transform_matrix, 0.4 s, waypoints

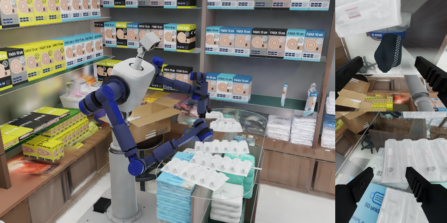R 499 -81 68, -15 71 -69, 98 21 0, 47. L 444 256 70, -1 0 -100, -2 -100 0, 77. Base. Camera 861 -1647 827, -31 89 -34, 94 33 0
right matrix: -0.144 0.978 -0.152 0.499 0.672 0.209 0.710 -0.081 0.726 -0.001 -0.688 0.068; gripper: 0.047
left matrix: 1.000 -0.016 -0.007 0.444 -0.016 -1.000 0.004 0.256 -0.007 -0.004 -1.000 0.070; gripper: 0.077
base: 0.000 0.000 0.000

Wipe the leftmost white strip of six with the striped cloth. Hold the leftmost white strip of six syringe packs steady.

right matrix: -0.130 0.980 -0.149 0.498 0.630 0.197 0.751 -0.064 0.766 0.004 -0.643 0.037; gripper: 0.046
left matrix: 1.000 -0.015 -0.009 0.454 -0.015 -1.000 0.005 0.257 -0.009 -0.005 -1.000 0.032; gripper: 0.078
